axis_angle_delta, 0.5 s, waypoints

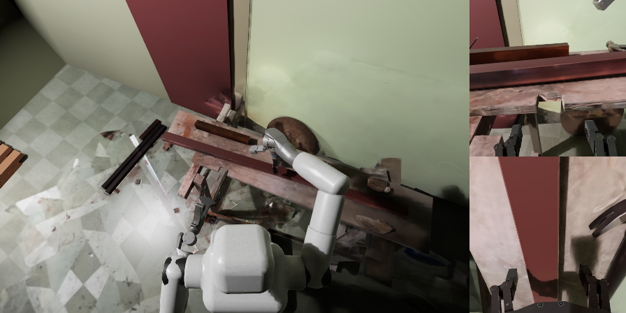R 479 -196 79, -8 -24 -97, 94 -33 0, 72. L 349 152 58, 93 -36 -9, -37 -93 0, 72. Camera 64 20 1174, 40 1 -92, 0 -100 -1

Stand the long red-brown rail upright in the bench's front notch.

right position: -0.7 0.3 -0.5; rotation: 0.24 0.72 0.66 0.7
left position: 1.4 -0.7 0.1; rotation: -0.96 0.29 0.02 8.8
